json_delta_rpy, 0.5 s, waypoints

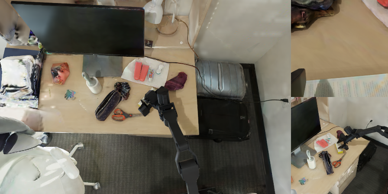R 640 118 64, 65 43 -62, 57 -82 3, 66. Camera 282 184 1183, 30 -5 -95, -17 -99 0

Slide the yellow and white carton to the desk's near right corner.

{"arm": {"position": {"x": 8.0, "y": 7.1, "z": -4.5}, "rotation": {"roll": 0.2, "pitch": -0.6, "yaw": 0.8}}}
